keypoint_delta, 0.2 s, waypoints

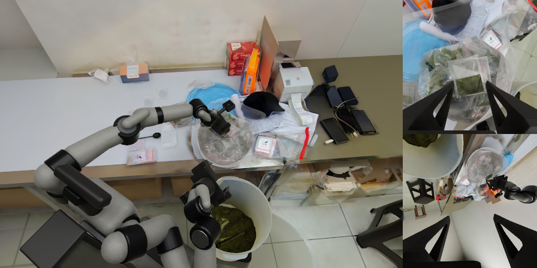R 54 753 367, 44 61 66, -58 -37 72, 89. L 102 937 717, 48 83 29, 55 -3 -83, 65. Camera 1140, 0 81 58, 100 0 0

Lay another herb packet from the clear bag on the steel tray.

L502510501502500495497500503
